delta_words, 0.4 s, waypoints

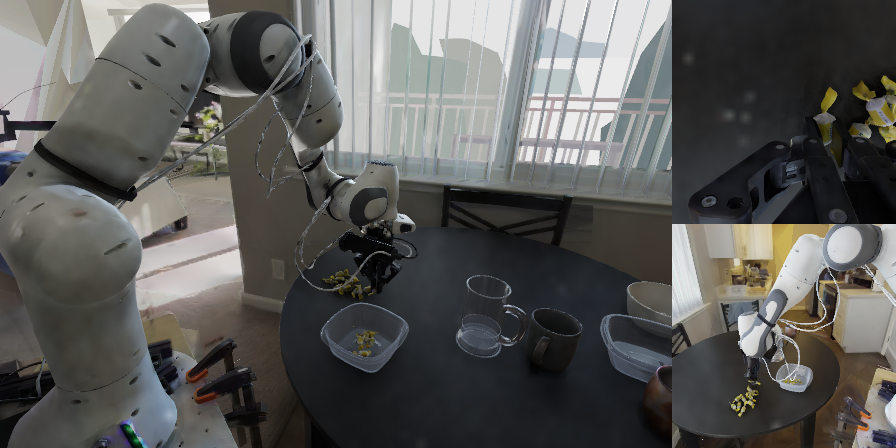R 109 550 832, 1 100 1, -84 0 54, 14. Camera 584, 0 40 92, 100 0 0

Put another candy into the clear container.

R left 11 up 53 near 26 tipnear 1 tipleft 1 close 14
